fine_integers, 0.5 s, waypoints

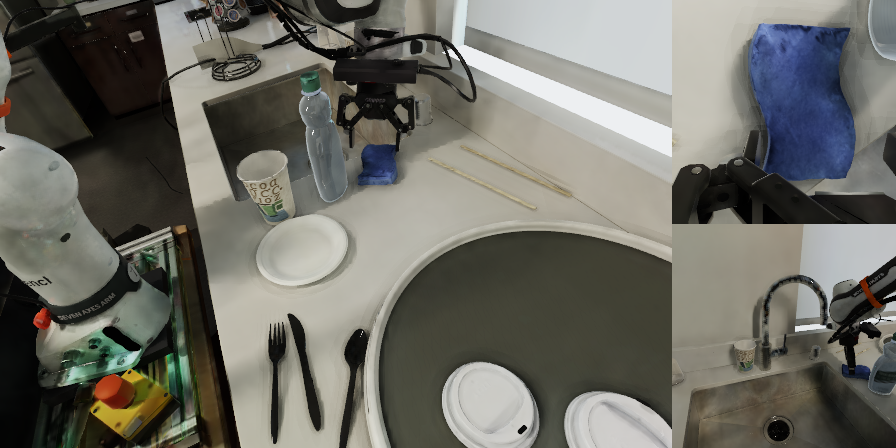R 541 75 28, -22 -16 -96, -79 60 9, 88. Camera 286 -498 442, 17 70 -69, 91 -39 -16
54116,7462,2760,12878,-25591,606,8800

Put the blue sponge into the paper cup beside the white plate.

54839,7271,1493,12831,-25779,734,8758
